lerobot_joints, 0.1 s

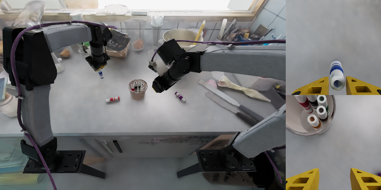R joints 40 93 69 -38 0 -1, 297 -86 128, 35 30 -89, 67 -75 1, 33. L joints -19 124 109 -65 -20 -63, 454 240 109, 27 27 -92, 71 -70 0, 15. Camera -87 -1 546, 62 -1 -79, -1 -100 1
{"right_j1.pos": 40.2, "right_j2.pos": 93.0, "right_j3.pos": 68.6, "right_j4.pos": -38.5, "right_j5.pos": -0.3, "right_j6.pos": -1.3, "right_grip.pos": 35, "left_j1.pos": -19.3, "left_j2.pos": 124.3, "left_j3.pos": 109.2, "left_j4.pos": -64.8, "left_j5.pos": -20.1, "left_j6.pos": -63.0, "left_grip.pos": 16}

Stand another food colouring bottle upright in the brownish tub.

{"right_j1.pos": 31.4, "right_j2.pos": 74.7, "right_j3.pos": 48.3, "right_j4.pos": -22.6, "right_j5.pos": -3.8, "right_j6.pos": -6.4, "right_grip.pos": 41, "left_j1.pos": -25.4, "left_j2.pos": 111.4, "left_j3.pos": 100.9, "left_j4.pos": -59.6, "left_j5.pos": -25.7, "left_j6.pos": -50.2, "left_grip.pos": 0}
